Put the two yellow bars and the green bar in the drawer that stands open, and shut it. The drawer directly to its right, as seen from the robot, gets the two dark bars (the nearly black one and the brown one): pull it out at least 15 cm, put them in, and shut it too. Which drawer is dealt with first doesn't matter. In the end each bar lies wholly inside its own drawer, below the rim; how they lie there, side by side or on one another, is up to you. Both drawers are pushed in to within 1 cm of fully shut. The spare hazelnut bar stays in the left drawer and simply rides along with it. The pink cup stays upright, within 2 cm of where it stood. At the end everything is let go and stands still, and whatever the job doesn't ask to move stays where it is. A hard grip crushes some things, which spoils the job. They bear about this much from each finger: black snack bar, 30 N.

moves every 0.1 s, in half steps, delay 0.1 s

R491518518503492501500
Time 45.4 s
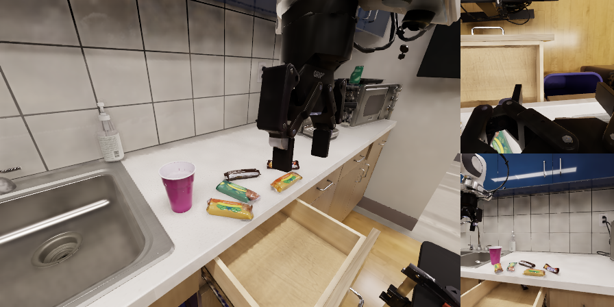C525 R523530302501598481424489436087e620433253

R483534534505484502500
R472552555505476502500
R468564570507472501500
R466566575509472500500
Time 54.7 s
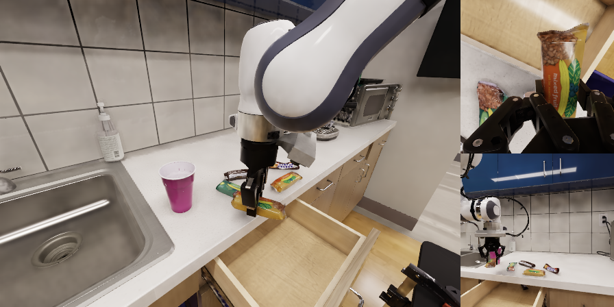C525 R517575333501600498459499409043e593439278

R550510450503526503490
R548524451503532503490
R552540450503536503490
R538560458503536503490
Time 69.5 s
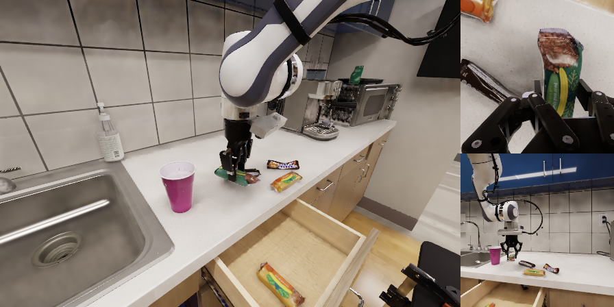C525 R505573367500600500447500415046e582451294

R497502503
R499502503
R517502485499504498490
R537502470499506498490
R558502449500508500490
R575496434500512500490
R588488424500516500490
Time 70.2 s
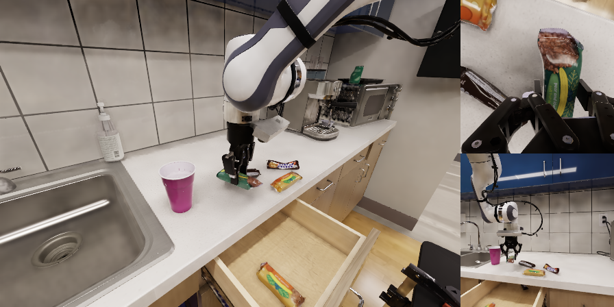C525 R509576364500600500446500416046e584449293

R574482437500514500490
R575478434501514502490
R578480431501514502490
R585484423501516502490
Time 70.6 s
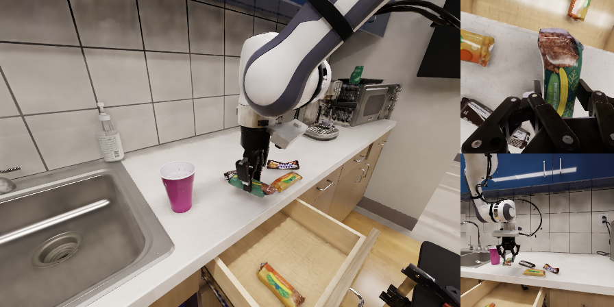C525 R518575356501600500443500418046e589444287

R572486436501514502490
R573486435501516502490
R576488432501516502490
R584490426501518502490
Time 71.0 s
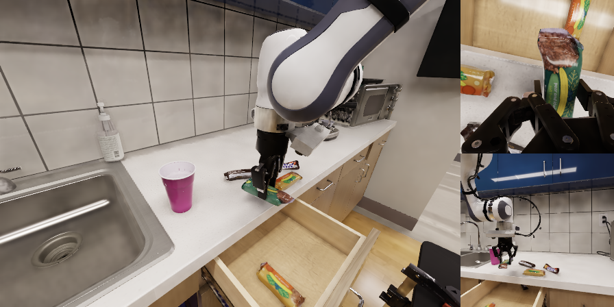C525 R527575348501600500440501420046e595440282

R569490439499514503490
R567506440499516503490
R565522441499518503490
R566538438499522503490
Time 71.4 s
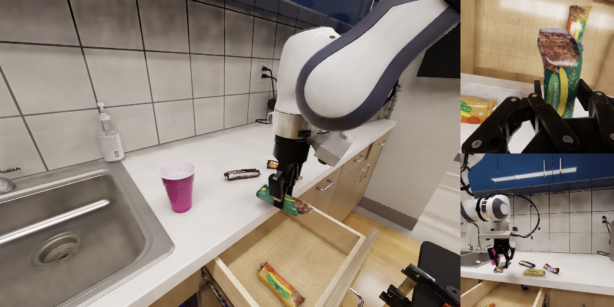C525 R535577341501600500436501423046e599437277

R555558448499522503490
R541572461501522502490
R531582472501520502490
R519566484499516503490
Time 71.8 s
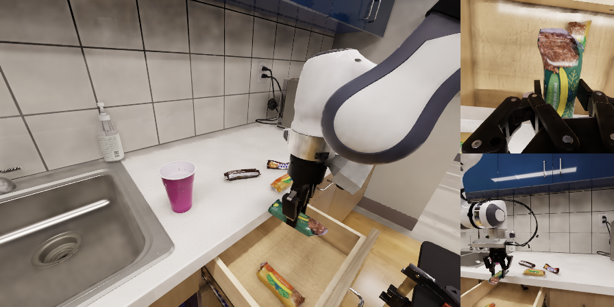C525 R541586334500600501431501428046e599438278

R514574491498516501490
R507582497498516501490
R506594499498518501490
R506576499498516501490
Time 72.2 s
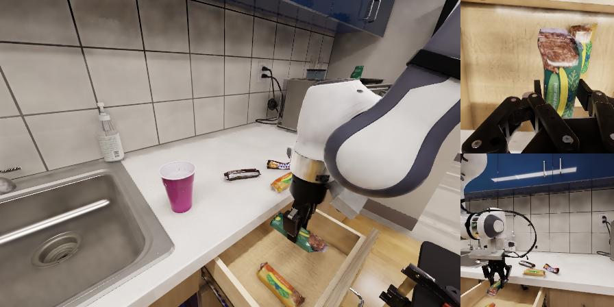C525 R542597333500600501428500430046e593441284

R503580503497514499490
R499584507499512498490
R496586511500512500490
R496576511500510500490
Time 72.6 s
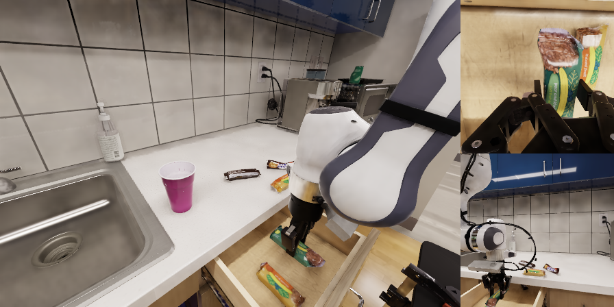C525 R543608333499600500426500433046e586447291

R495570509499510498490
R495560509499508498490
R496552511499508498490
R497544508500508500490
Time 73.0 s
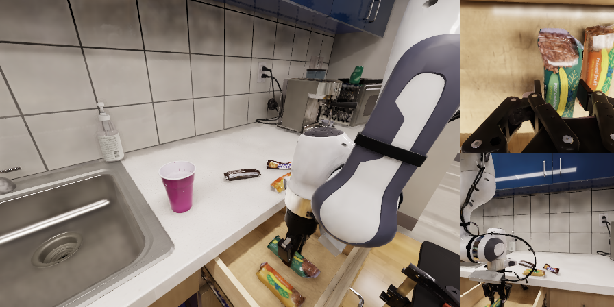C525 R542617333500600500426500433046e581453297

R499538507500508500490
R501528506500508500490
R501524506500508500490
R501522506500508500490
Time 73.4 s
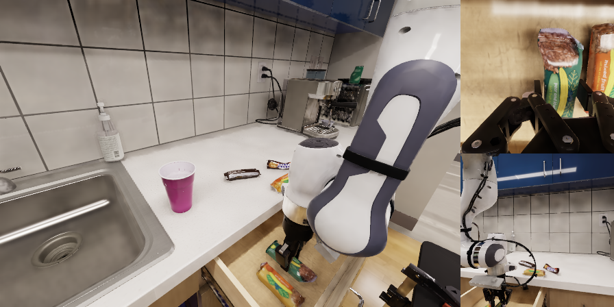C525 R542621334499600500426499433046e578457300

R503522505500508500490
R503522505499508498490
R504520505499508498490
R503516505502508499490
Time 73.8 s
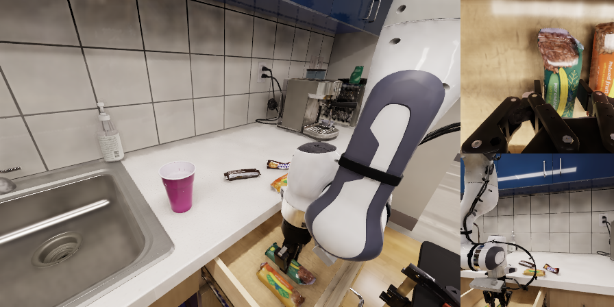C525 R542624334500600499426499433046e577459301

R504512505502508499514
R504508505502508499514
R503506503499508498514
R503504503499508498508
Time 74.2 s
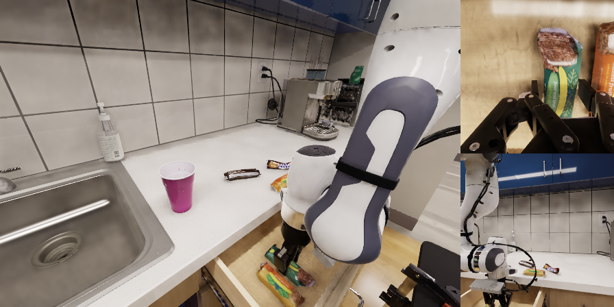C525 R542625334499600500426499433060e576460302

R503504503499508498500
R505504502499506498500
R504502500
hold
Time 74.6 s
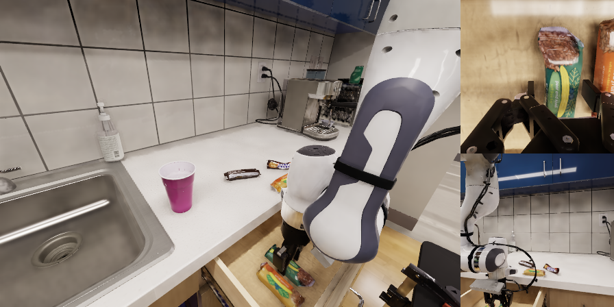C525 R542625335499600500424499435060e576460302

hold
hold
hold
hold
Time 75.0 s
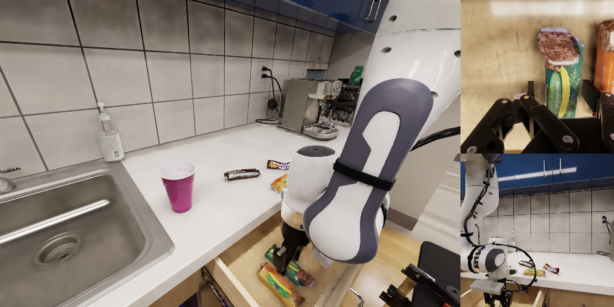C525 R542625335500600500424500436060e576460301

hold
hold
hold
R500472500
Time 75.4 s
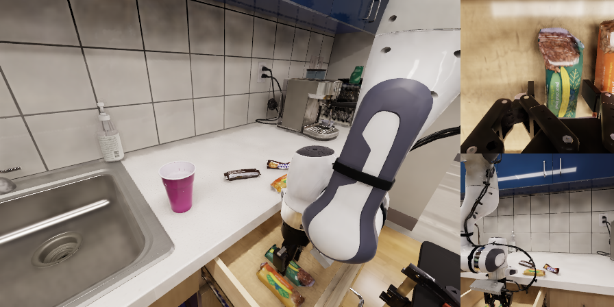C525 R542625335500600500423500436060e576460301

R500446500
R500410500500490500500
R501378497501480502500
R506362495503464501500
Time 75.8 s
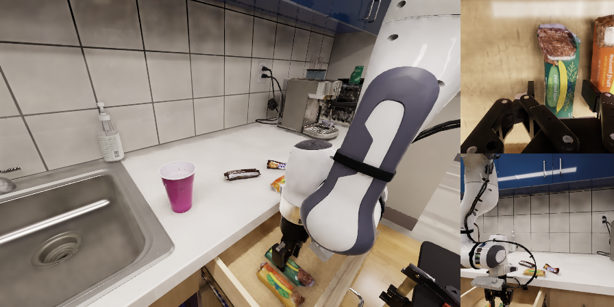C525 R540619336500600499425500434060e579455298

R512358488503452501500
R519364484501444502500
R522370485500440500500
R526376490502438499500
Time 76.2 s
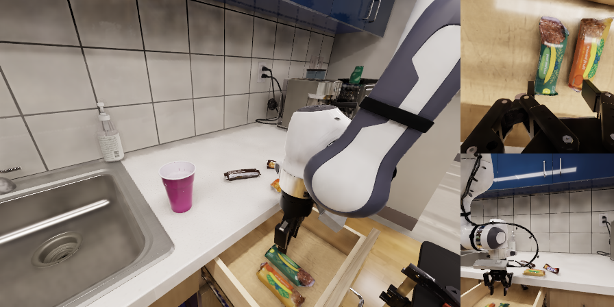C525 R539601336500600499441499419060e589445288

R526380494503438501500
R528390503504438500500
R527398510503438501500
R528412522503440501507
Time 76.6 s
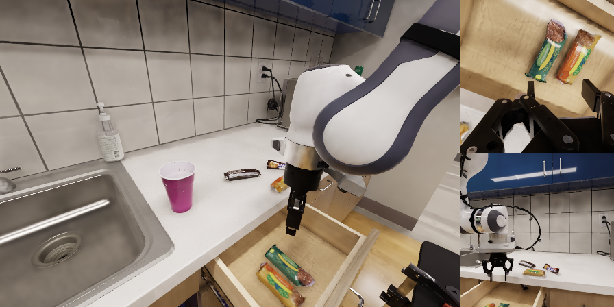C525 R540585337500600499467499406060e598438280

R526422532503440501507
R522436547503440501505
R517448560501440502500
R517462576500442500500
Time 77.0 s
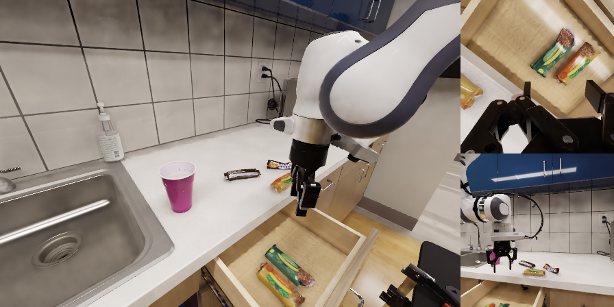C525 R542575342500600500495500400067e604436275

R519474588500442500500
R517486598500442500500
R516498605500442500500
R510508584500456500500
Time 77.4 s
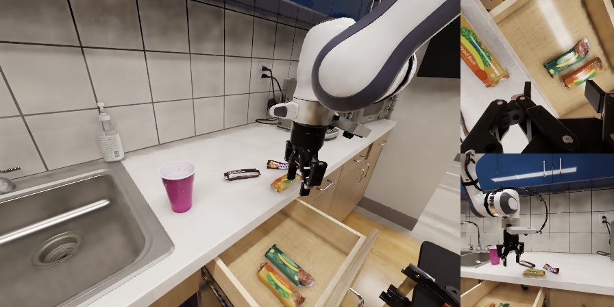C525 R544570354500600500523500403067e604437278

R509512586499456498500
R508512584499456498500
R509508575499462498500
R510506575500464500500
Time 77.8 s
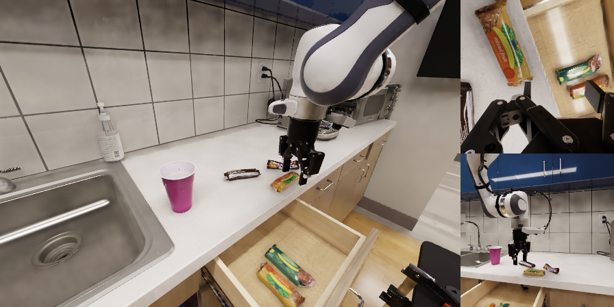C525 R545571364500600500541500409067e602439284

R510506568500468500500
R509506562500470500500
R508504556500474500500
R508504547500476500500
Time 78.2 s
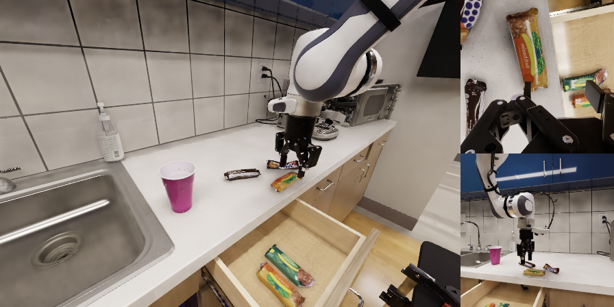C525 R546571372500600500552500415067e600441288

R507504539500482500500
R507504534502484499500
R506504532502484499500
R508504532502484499500
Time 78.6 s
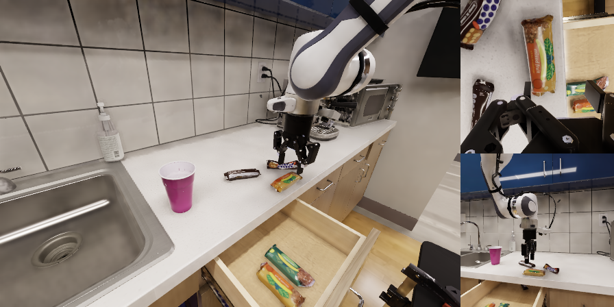C525 R546571375499600500557500418067e600442291

R511504533501484497500
R512504530501486497500
R510504526502488499500
R510504522502490499500
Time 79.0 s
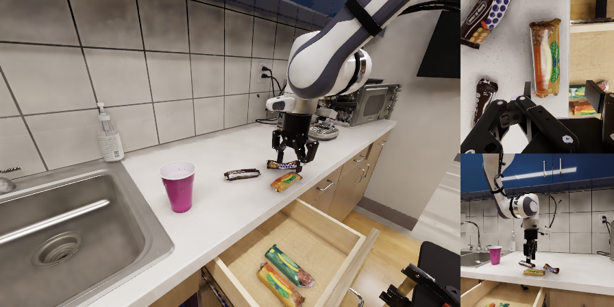C525 R546571377500600499561500421067e599443292

R510504517502492499500
R509504515502494499500
R509502515502494499500
R509502514
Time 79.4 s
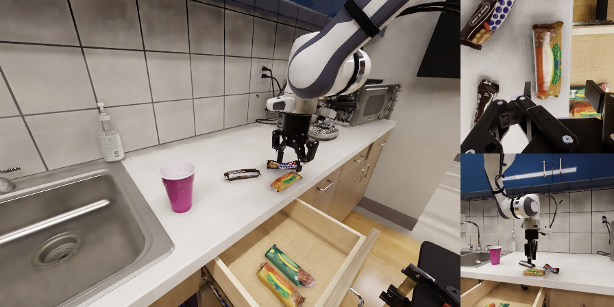C525 R547572378499600499562500422067e599443293

R505502511
R501502506
hold
hold
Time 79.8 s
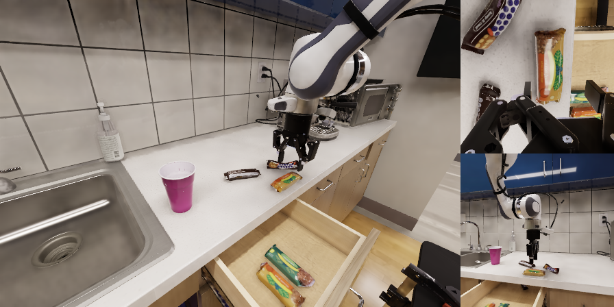C525 R548572380500600500563500423067e599443293

hold
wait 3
R499520512
R496540524
R493568523
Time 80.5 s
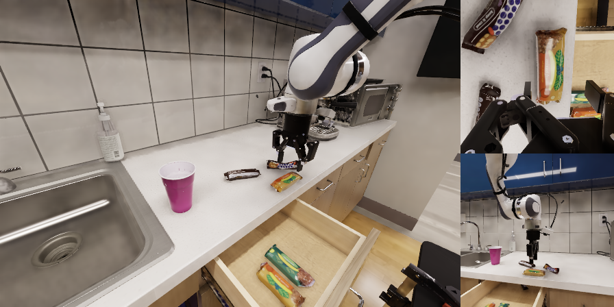C525 R547573380500600500564500423067e599445295

R494590520
R495586513
R495574509
R497546508
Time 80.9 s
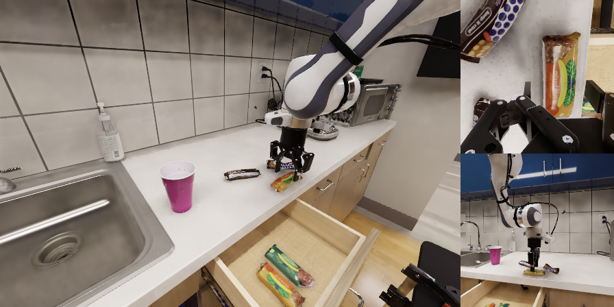C525 R547585382500600499564499423067e596448301

R497522508
R499506507502502499460
R499498507502502499460
R500498504502502499460
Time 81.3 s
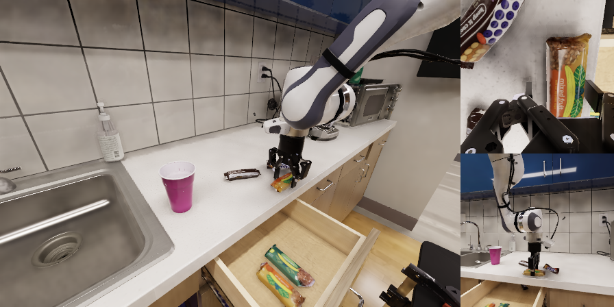C525 R547588382500600499564500423054e595451303

R502500504502502499460
R503500501502502499460
R503500501500502500460
R503500501500502500460
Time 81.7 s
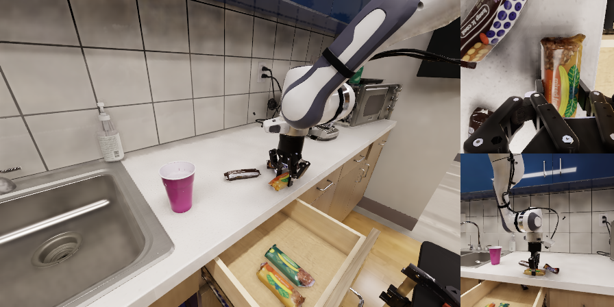C525 R547588383500600499564500423042e595451303

R503500501500502500460
hold
hold
hold
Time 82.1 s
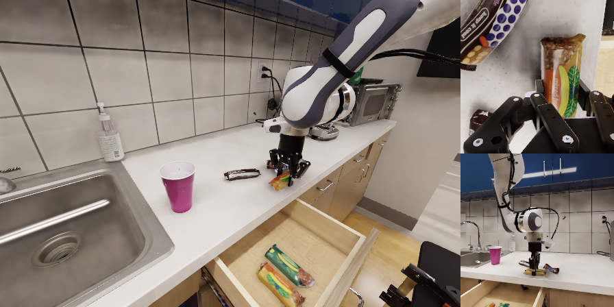C525 R547588383500600500563500423042e595450303

hold
R497484499
R497468499
R497440499
R500412496
R502408490
R504414485
